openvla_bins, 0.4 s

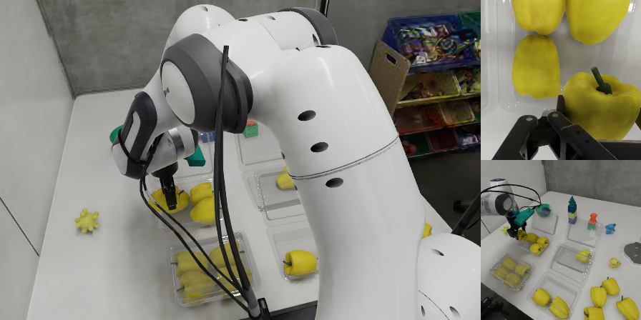R -200 110 987, 0 75 66, 32 62 -71, 70. Camera 860, 0 -75 -66

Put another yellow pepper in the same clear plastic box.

129 128 129 128 128 128 103
